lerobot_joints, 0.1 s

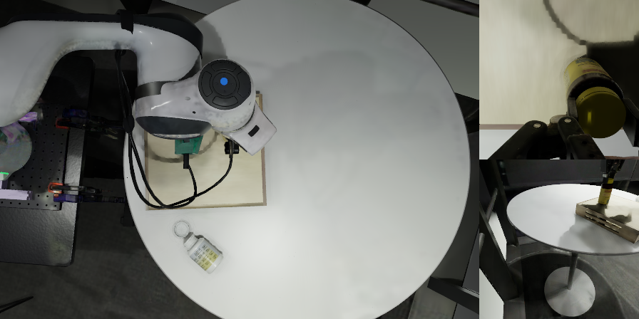R joints -1 20 8 -102 -2 120 3, 639 61 162, -1 -1 -100, -9 100 -1, 40. Camera 666 -72 996, -1 7 -100, 100 7 0
{"j1.pos": -1.4, "j2.pos": 20.0, "j3.pos": 7.5, "j4.pos": -102.2, "j5.pos": -1.8, "j6.pos": 120.1, "j7.pos": 2.5, "grip.pos": 45}

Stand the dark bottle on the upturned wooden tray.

{"j1.pos": -1.4, "j2.pos": 20.8, "j3.pos": 7.9, "j4.pos": -102.0, "j5.pos": -1.3, "j6.pos": 121.2, "j7.pos": 1.9, "grip.pos": 0}
